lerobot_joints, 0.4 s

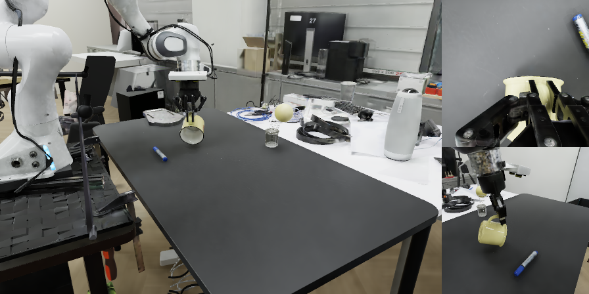R joints 59 30 -46 -127 21 139 -59, 508 89 131, -9 -18 -98, -85 52 -1, 17. Camera 20 -1013 492, 46 81 -37, 87 -49 -1
{"j1.pos": 59.4, "j2.pos": 30.0, "j3.pos": -45.5, "j4.pos": -126.7, "j5.pos": 21.1, "j6.pos": 139.3, "j7.pos": -59.2, "grip.pos": 19}

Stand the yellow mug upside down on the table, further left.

{"j1.pos": 40.8, "j2.pos": 16.2, "j3.pos": -29.3, "j4.pos": -140.5, "j5.pos": 51.1, "j6.pos": 156.8, "j7.pos": -93.1, "grip.pos": 0}
